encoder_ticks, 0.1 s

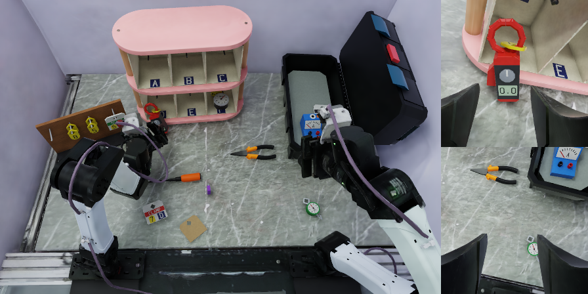R joints 28 44 65 -60 13 10, 202 -231 283, 79 17 -58, 20 -98 0, 54. L joints -19 107 26 73 -20 -22, 423 210 88, 99 3 -10, 6 -94 34, 55. Camera -185 13 961, 52 -3 -85, -2 -100 2
2364,2553,2792,1370,2200,2159,54,1828,3270,2342,2881,1816,1796,55

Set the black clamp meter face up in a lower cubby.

2364,2553,2792,1370,2200,2159,54,1830,3277,2355,2864,1818,1794,56
